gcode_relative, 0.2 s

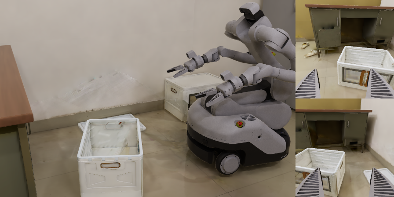R 403 -249 567, 94 1 -35, 1 -100 1, 119. L 406 255 548, 93 1 -37, 2 -100 1, 119. Base. Camera 1114 1684 1133, -25 -90 -34, -96 27 0

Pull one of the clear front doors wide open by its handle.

T2 G91 G1 X0.0 Y0.0 Z0.0 A0.0 B0.0 C0.0 S118.9
M100 (base) 5.9 8.0 -0.5
